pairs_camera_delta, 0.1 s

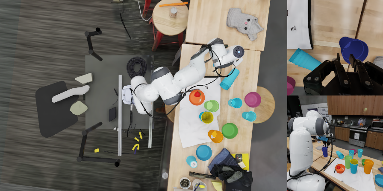R 542 -277 1819, 1 -9 100, -1 -100 -9, 32. Camera 2015, -2 0 -100

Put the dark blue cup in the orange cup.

position x=+1 y=-2 z=+32 rotation rx=+0.2 ry=+0.6 rz=+0.1 grip=-1
